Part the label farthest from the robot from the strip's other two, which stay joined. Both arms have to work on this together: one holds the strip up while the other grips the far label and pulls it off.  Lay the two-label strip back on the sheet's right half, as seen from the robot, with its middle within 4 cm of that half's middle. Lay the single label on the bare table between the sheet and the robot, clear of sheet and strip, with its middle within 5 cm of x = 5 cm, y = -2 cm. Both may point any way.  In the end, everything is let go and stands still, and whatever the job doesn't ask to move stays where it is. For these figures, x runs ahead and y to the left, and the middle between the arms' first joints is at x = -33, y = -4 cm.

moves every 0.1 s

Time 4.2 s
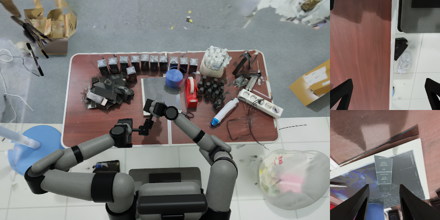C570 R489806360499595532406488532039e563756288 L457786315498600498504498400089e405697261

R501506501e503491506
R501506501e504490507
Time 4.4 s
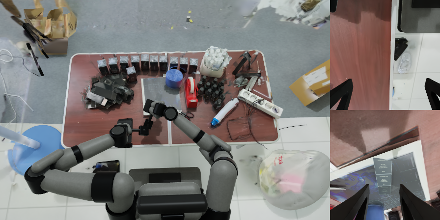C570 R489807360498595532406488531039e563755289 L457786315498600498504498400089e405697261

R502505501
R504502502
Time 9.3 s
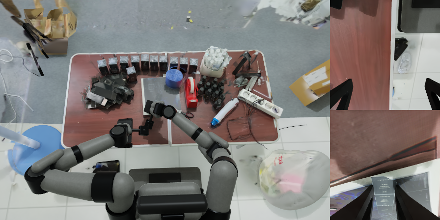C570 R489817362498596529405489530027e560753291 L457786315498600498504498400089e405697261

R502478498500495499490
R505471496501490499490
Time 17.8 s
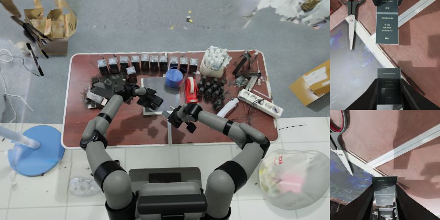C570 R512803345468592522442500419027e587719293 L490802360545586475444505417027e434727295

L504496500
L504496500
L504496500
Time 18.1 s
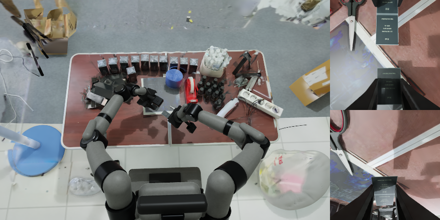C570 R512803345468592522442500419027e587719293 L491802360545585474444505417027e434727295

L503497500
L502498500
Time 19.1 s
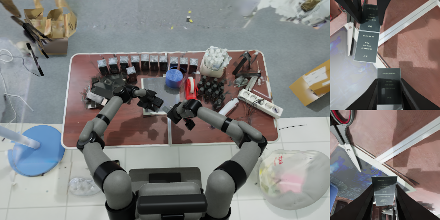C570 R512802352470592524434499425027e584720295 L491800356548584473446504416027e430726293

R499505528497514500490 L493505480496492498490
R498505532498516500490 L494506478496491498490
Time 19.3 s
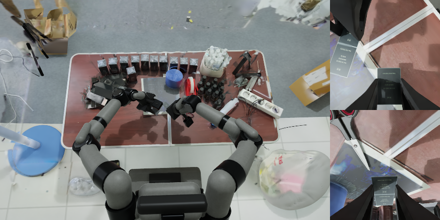C570 R512803358473593526427498432027e581722297 L491800352551582473450503413027e427726290

R498506534497517500490 L497509474496493499490
R497507534496517500490 L499510473497494499490
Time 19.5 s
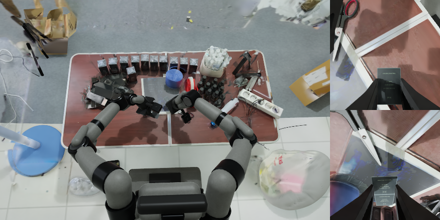C570 R512804366477593527419497442027e576724299 L491802347553581473454501411027e424725288

R496504520498510500490 L500508482498496499490
R496504519498510500490 L502510484
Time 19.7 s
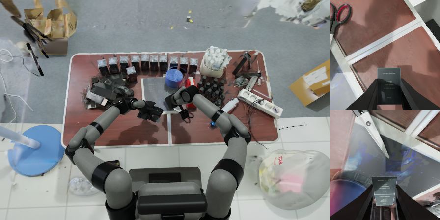C570 R511804370479594528414496448027e572725301 L492803343554580473454501411027e422725286

R497506524497513500490 L505512481
R499513528498514500490 L506517480
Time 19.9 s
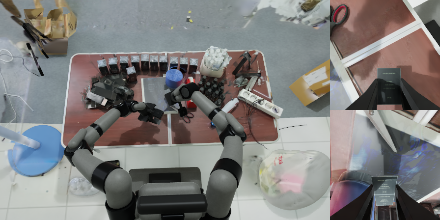C570 R512806376482594528410496457027e567727303 L494804340554580473455501411027e421725285

R495516520498510501490 L505519485
R495515510498506500490 L501515494
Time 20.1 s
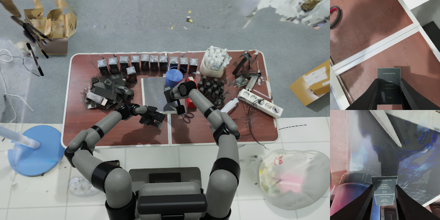C570 R512809379485595527407496464027e562728305 L495807337554579473455500411027e421726284

R497514504 L500513497
R497513502 L501513500
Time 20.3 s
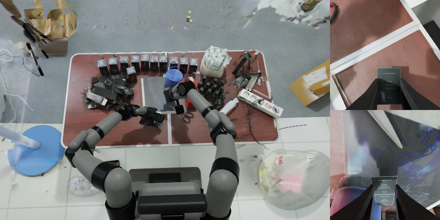C570 R511811380485595528407496464027e560729305 L495809337554580473455500411027e421727284

R498514500e494510499 L502513499
R500513499e496508499 L503510499
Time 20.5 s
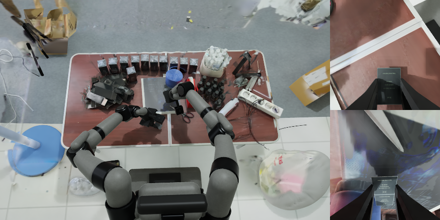C570 R511814380485595528407496465027e558730305 L495812337554580473456499410027e422729285

R500511499 L502508500
R499508499 L502507501
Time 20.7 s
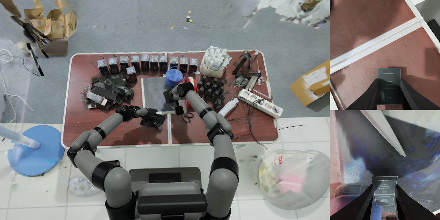C570 R511815380485595527406495465027e557731305 L495813336554580473456499410027e423729285

R499507499 L502508500
R499507499 L502508500
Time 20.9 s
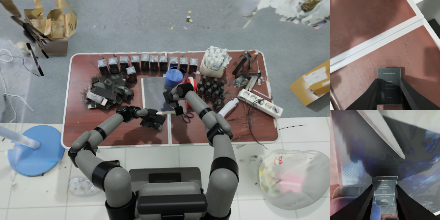C570 R511816380485595528407495465027e557731305 L495814336553580472456499410027e423730285

R500506499 L502507501
R500504499 L502506501
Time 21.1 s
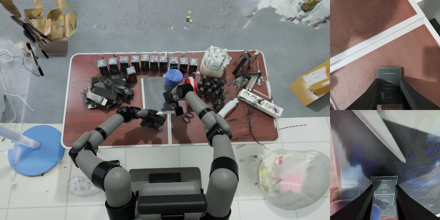C570 R511817380485595527407495465027e556731305 L495815336553580472455499410027e423731285

L502505502
Re499495501 L502503502
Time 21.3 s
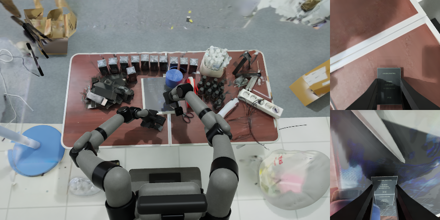C570 R511817380485595527407495465027e556731305 L496816336553580472455499410027e424731285

Re499495501 L501501502
L501501502
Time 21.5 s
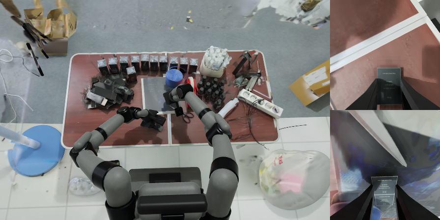C570 R511818380485595527407495465027e556731305 L496816336554580473456499410027e424731285

L501501502
hold
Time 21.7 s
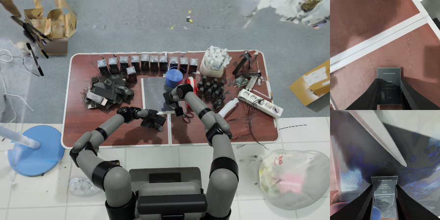C570 R511818380485595527407495465027e556731305 L496816336554580473456500410027e424732285

hold
R500499500500500500516 L500500500501500500520
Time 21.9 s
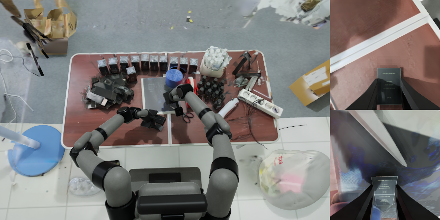C570 R511818380485595527407495465028e556731305 L496817336554580474456500410028e424732285

R500500500500500500516 L500500500501500500520
R501500500500500500513 L499500499500500501515
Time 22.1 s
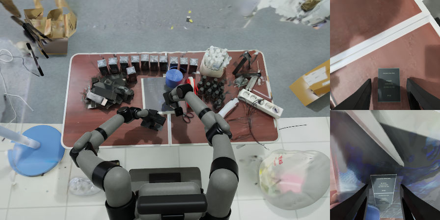C570 R511818380485595527407495465040e556730305 L496817337554580474456500410043e424732285

hold
hold
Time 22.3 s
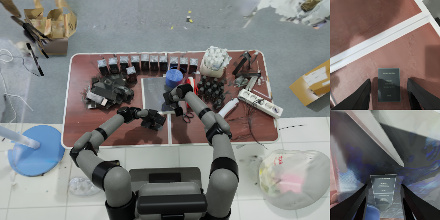C570 R511818380485595527407495465041e556730305 L496816337554580474456500410045e424731285

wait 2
R500488500 L498489500
R500476499 L495478501
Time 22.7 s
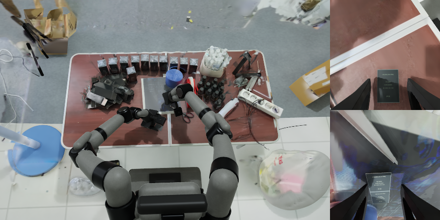C570 R509815379483595526407493465041e557730305 L496814336554580474456501410045e423730285

R503462496 L486465504
R508456492 L476460504
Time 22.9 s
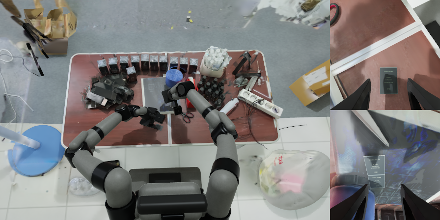C570 R508807378482595527407493464041e562727305 L494807337555580475456502410045e420726284

R513459482 L465464503
R516463476 L460468502
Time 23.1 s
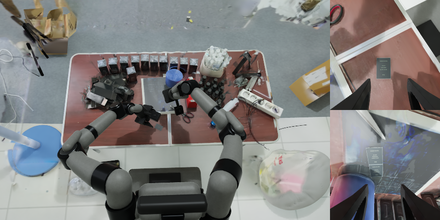C570 R510799374482595527407493464041e570724303 L488800337554580474457501410045e416720282

R517472475e536491484 L464474501
R516478480e529494485 L471478501
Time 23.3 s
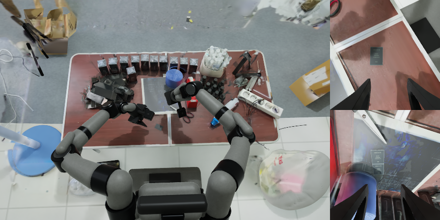C570 R512792370483595528407494464041e576721300 L481796337553581474457500410045e414716279

R509488490 L485486501
R506499495 L495494500
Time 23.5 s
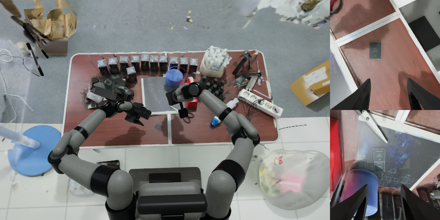C570 R514790368483594528407494464041e579720299 L478794338553581475457500410045e413714278

R503502498 L500497499
R501502498 L501498498
R502502499 L501498498
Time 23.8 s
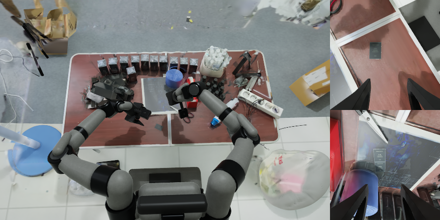C570 R514790368483594528407494464041e579720299 L478794337553581475457500410045e412714278

R502503498 L501498499
R501502499
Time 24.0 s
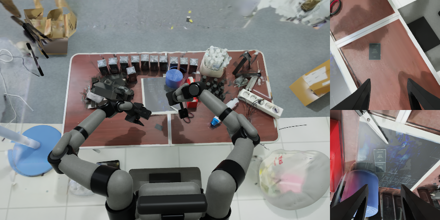C570 R514791368484595528407494464041e579721299 L478793337553581474457500410045e412714278

hold
hold
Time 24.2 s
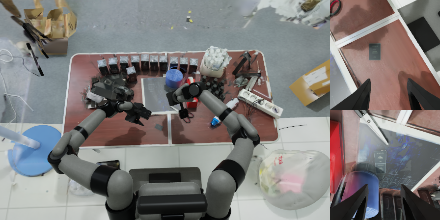C570 R514791368484595528407494464041e579721299 L478793337553581474457500410045e412714278

hold
hold
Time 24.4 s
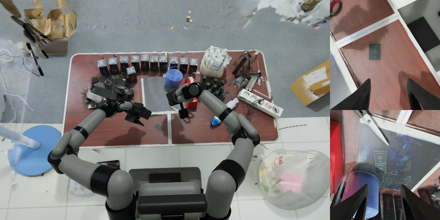C570 R514791368484595528407494464041e579721299 L478793337553581474457500410045e412714278

hold
hold
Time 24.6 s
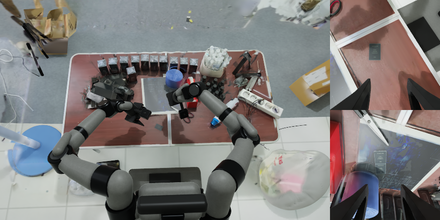C570 R514791368484595528407494464041e579721299 L478793337553580474457500410045e412714278

hold
hold
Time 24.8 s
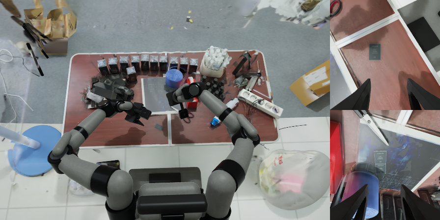C570 R514791368484595528407494464041e579721299 L478793337553580474457500410045e412714278

hold
hold
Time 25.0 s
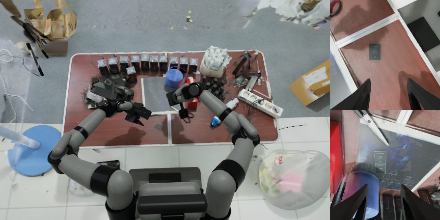C570 R514791368484595528407494464041e579721299 L478793337553580474457500410045e412714278

hold
hold
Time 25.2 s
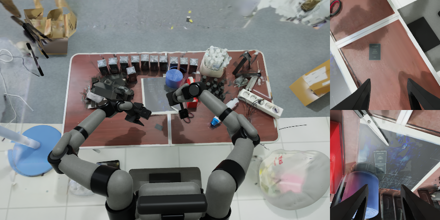C570 R514791368484595528407494464041e579721299 L478793337553580474457500410045e412714278

done
